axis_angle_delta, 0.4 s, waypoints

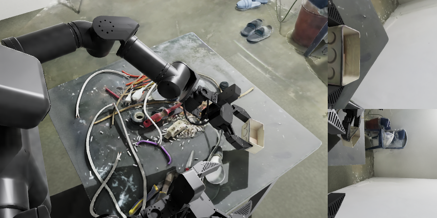R 476 -225 232, 94 16 -29, 16 -99 -2, 108. L 686 -53 72, 67 -50 -56, -58 -82 4, 102. Camera 183 -428 897, 26 57 -78, 92 -40 1

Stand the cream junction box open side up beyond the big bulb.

left position: -1.9 -1.4 -1.6; rotation: 0.39 -0.06 -0.92 7.3; gripper: 6.2
